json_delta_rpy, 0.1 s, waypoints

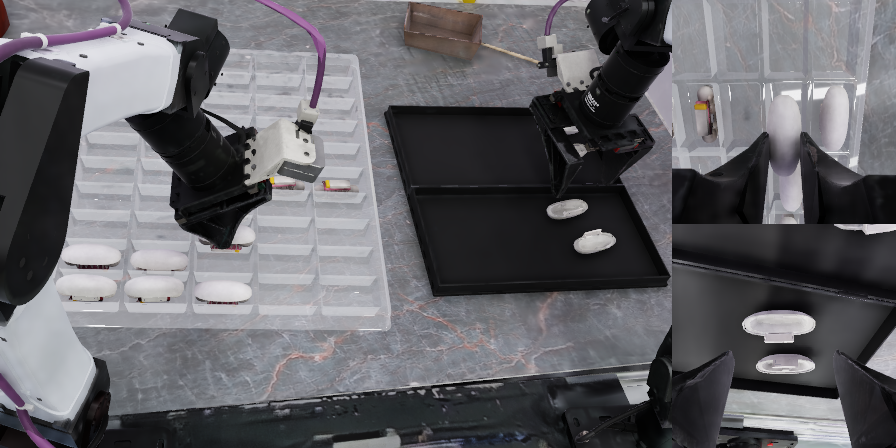R 323 -304 70, 11 1 -99, 24 -97 1, 76. L 229 150 79, -4 -54 -84, -100 5 1, 22. Camera -266 190 713, 61 -20 -77, -12 -98 16

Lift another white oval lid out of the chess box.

{"right": {"rotation": {"roll": -0.2, "pitch": -0.4, "yaw": -0.1}}, "left": {"position": {"x": 0.4, "y": 0.0, "z": -2.1}, "rotation": {"roll": 0.1, "pitch": 0.6, "yaw": 0.2}, "grip": 0.00}}
